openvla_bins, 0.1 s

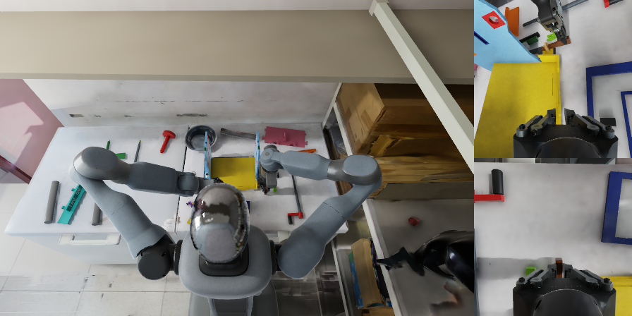R 147 173 1268, 1 57 82, -100 2 0, 12. L -46 154 1244, 53 16 83, 1 98 -19, 15. Camera 1177, -1 -56 -83

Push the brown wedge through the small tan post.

128 127 129 128 128 128 0 128 128 128 128 128 128 40
